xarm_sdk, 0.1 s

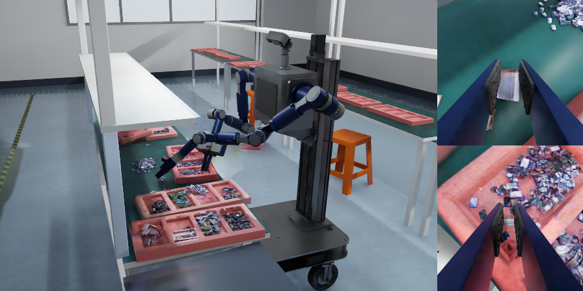R 362 -136 36, 44 36 -82, 64 -77 0, 12. L 603 -121 43, 53 -47 -71, -66 -75 0, 21. Camera 940 1678 857, -32 -88 -34, -94 34 0
right.set_servo_cartesian([362.4, -136.2, 35.9, 179.9, -34.6, 39.8])
right.set_gripper_position(116)
left.set_servo_cartesian([602.7, -120.9, 42.7, 179.6, -44.7, -41.0])
left.set_gripper_position(208)

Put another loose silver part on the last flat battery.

right.set_servo_cartesian([362.4, -136.2, 35.8, 179.9, -34.6, 39.9])
right.set_gripper_position(0)
left.set_servo_cartesian([603.9, -121.4, 41.8, 179.9, -45.2, -41.6])
left.set_gripper_position(104)
